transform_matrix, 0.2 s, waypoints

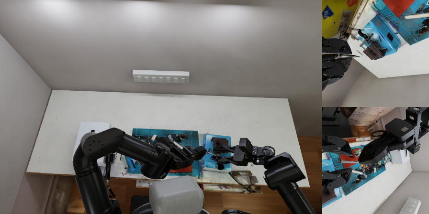R 337 -216 308, 20 73 -65, 95 -30 -5, 31. L 346 -169 298, 34 -70 -63, 65 -31 70, 6. Camera 65 32 1353, 45 3 -90, 5 -100 -1
right matrix: 0.238 0.951 0.195 0.337 0.612 -0.303 0.730 -0.216 0.754 -0.054 -0.655 0.308; gripper: 0.031
left matrix: 0.681 0.648 0.341 0.346 0.645 -0.311 -0.698 -0.169 -0.347 0.695 -0.630 0.298; gripper: 0.006

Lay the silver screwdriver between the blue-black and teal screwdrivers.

right matrix: 0.238 0.951 0.197 0.338 0.613 -0.304 0.729 -0.215 0.753 -0.053 -0.655 0.307; gripper: 0.026
left matrix: 0.681 0.648 0.341 0.346 0.646 -0.310 -0.698 -0.169 -0.347 0.695 -0.630 0.298; gripper: 0.000
